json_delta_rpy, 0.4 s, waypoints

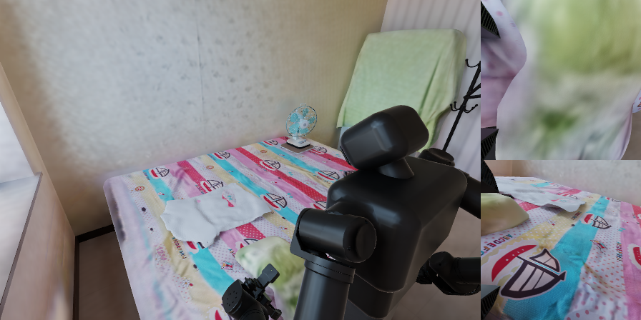R 120 -264 113, 91 11 -40, -35 -32 -88, 94. L 220 161 10, 0 -60 -80, -100 2 -1, 94. Camera -185 594 947, 74 -51 -45, -57 -82 0

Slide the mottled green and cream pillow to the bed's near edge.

{"right": {"position": {"x": -72.5, "y": 64.8, "z": -24.9}, "rotation": {"roll": 9.6, "pitch": -0.6, "yaw": -5.1}}, "left": {"position": {"x": -29.9, "y": -99.9, "z": 3.7}, "rotation": {"roll": -8.7, "pitch": 0.4, "yaw": 10.5}}}
